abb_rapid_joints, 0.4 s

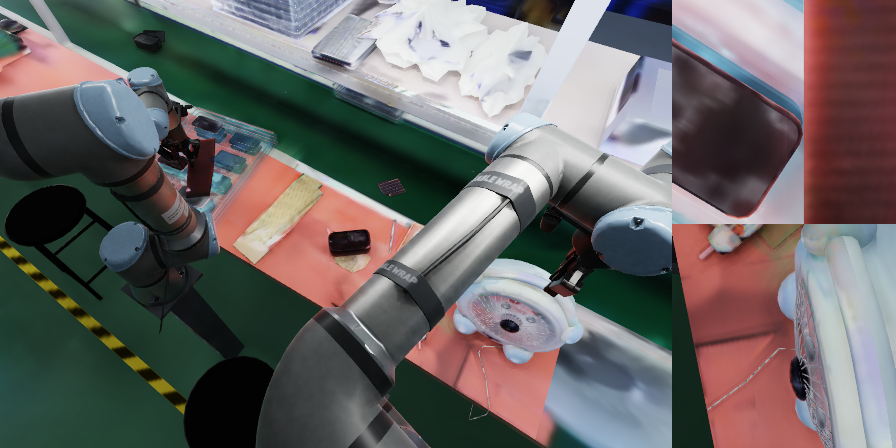R joints -105 -79 -95 -101 90 -96, 338 -539 352, -9 2 -100, 98 -17 -9, 28. L joints -40 -81 -135 -54 90 9, 328 491 94, -1 0 -100, 65 -76 0, 28. Camera -85 -344 944, 46 29 -84, 53 -85 -1
T_ROB_R: MoveAbsJ [-105.4,-79.4,-95.2,-100.7,89.5,-95.8], vmax, fine, tool0;
T_ROB_R: g_MoveTo 27.9;
T_ROB_L: MoveAbsJ [-39.7,-81.3,-134.7,-54.1,90.3,9.4], vmax, fine, tool0;
T_ROB_L: g_MoveTo 27.7;

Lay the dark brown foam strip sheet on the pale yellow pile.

T_ROB_R: g_MoveTo 28.2;
T_ROB_L: MoveAbsJ [-39.7,-81.9,-135.3,-53.0,90.3,9.5], vmax, fine, tool0;
T_ROB_L: g_MoveTo 28.3;
